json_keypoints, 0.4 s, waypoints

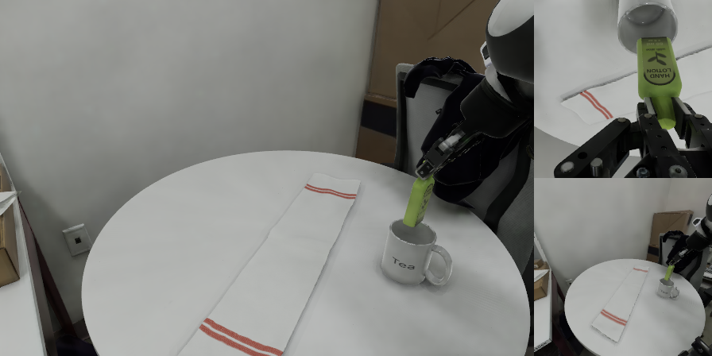R 473 -97 226, 46 15 -88, -32 95 0, 20. Camera 97 325 477, 83 -30 -47, -34 -94 0
{"arm": {"points": [417.5, -115.2, 331.4, 478.9, -115.9, 226.4, 466.1, -77.8, 226.3]}}

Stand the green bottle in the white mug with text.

{"arm": {"points": [417.8, -122.3, 270.3, 476.4, -113.8, 165.5, 469.9, -94.5, 165.4]}}
